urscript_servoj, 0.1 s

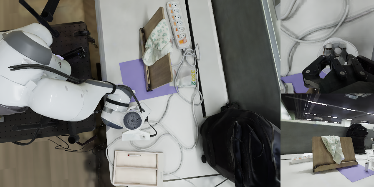R joints -59 29 18 -131 -19 157 -109, 405 -329 62, 1 1 -100, -99 13 -1, 31. Camera 435 -314 1084, 1 12 -99, 99 -12 0
servoj([-1.0350, 0.4976, 0.3124, -2.2892, -0.3269, 2.7454, -1.9107])
rq_move(165)

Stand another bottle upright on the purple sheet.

servoj([-1.0291, 0.5031, 0.3085, -2.2834, -0.3310, 2.7469, -1.8909])
rq_move(164)
